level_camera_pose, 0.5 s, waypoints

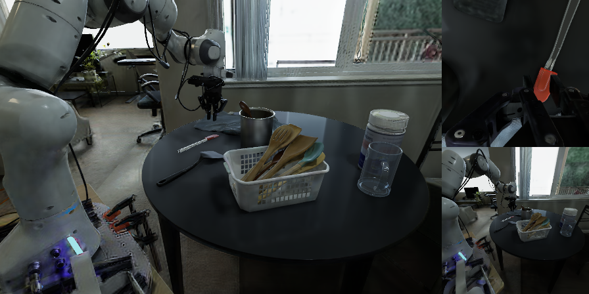R -53 374 1017, -9 99 -9, -88 -4 48, 26. Camera 499, -2 46 89, 100 3 0
R487594504491599491412496548026

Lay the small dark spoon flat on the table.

R502578495504600508400504500031
